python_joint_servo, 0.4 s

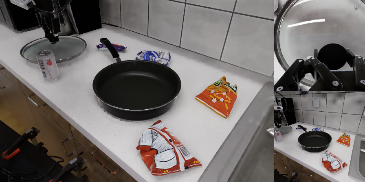R joints 21 24 12 -109 -6 131 42, 528 334 84, -3 0 -100, 14 99 -1, 59. Camera 37 -425 423, 67 44 -60, 55 -83 0
arm.servo_j([0.360, 0.426, 0.216, -1.895, -0.101, 2.294, 0.730])
arm.gripper.move(0.059)

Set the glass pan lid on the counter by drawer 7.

arm.servo_j([0.368, 0.457, 0.204, -1.921, -0.128, 2.371, 0.747])
arm.gripper.move(0.018)
